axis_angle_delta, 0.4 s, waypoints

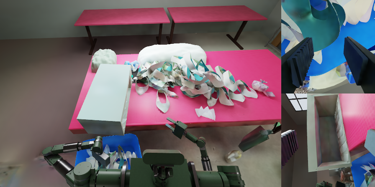R 440 -130 138, 65 76 -6, -8 -1 -100, 86. L 134 399 -32, -40 5 -91, -51 -84 18, 40. Camera -101 76 1132, 65 2 -76, 2 -100 -1

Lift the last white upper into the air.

right position: 10.5 0.2 -1.8; rotation: -0.92 -0.38 -0.03 26.2
left position: -0.2 0.0 -0.1; rotation: 0.69 0.34 0.64 0.2; gripper: 4.0
